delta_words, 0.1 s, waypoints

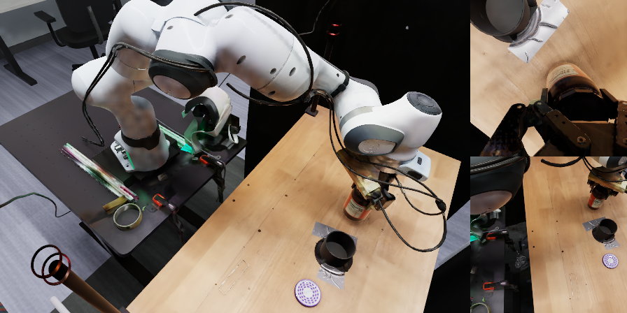R 365 662 452, 0 100 4, -25 -4 97, 72. Camera 762, 0 74 68, 100 0 0

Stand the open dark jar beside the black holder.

R right 2 down 8 near 3 tipnear 2 ccw 1 tipleft 1 close 40
